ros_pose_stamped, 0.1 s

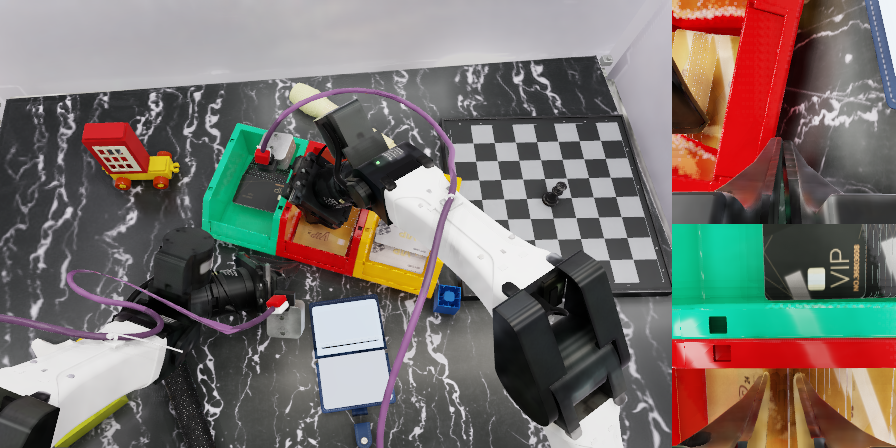R 469 14 44, 22 62 -76, 93 -36 -2, 15. L 380 44 39, 27 -86 -44, -78 7 -62, 0. Camera 133 -8 753, 40 -2 -91, -7 -100 -1
right_pose: {position: {x: 0.4690, y: 0.0143, z: 0.0435}, orientation: {x: -0.774, y: -0.528, z: -0.283, w: 0.206}}
right_gripper: {position: 0.0146}
left_pose: {position: {x: 0.3803, y: 0.0441, z: 0.0394}, orientation: {x: 0.448, y: -0.721, z: 0.512, w: 0.131}}
left_gripper: {position: 0.0000}

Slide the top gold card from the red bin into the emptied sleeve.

right_pose: {position: {x: 0.4681, y: 0.0134, z: 0.0394}, orientation: {x: -0.773, y: -0.530, z: -0.281, w: 0.206}}
right_gripper: {position: 0.0143}
left_pose: {position: {x: 0.3802, y: 0.0443, z: 0.0396}, orientation: {x: 0.448, y: -0.721, z: 0.513, w: 0.131}}
